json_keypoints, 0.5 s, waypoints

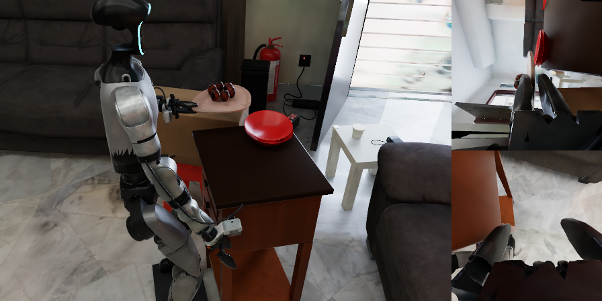R 219 -255 580, 53 -22 -82, -11 -98 19, 78. L 207 213 836, 91 -42 3, 2 -3 -100, 11. Camera 27 -937 1509, 20 78 -60, 97 -25 0
{"right": {"points": [154.9, -229.2, 678.0, 224.0, -207.6, 570.5, 213.1, -303.2, 588.9]}, "left": {"points": [98.1, 263.7, 832.1, 207.1, 212.4, 820.5, 206.4, 213.5, 851.9]}}

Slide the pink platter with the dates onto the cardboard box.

{"right": {"points": [155.0, -229.2, 678.1, 224.2, -207.7, 570.6, 213.2, -303.3, 589.0]}, "left": {"points": [86.4, 307.0, 770.9, 205.8, 319.4, 761.4, 205.7, 319.5, 781.4]}}
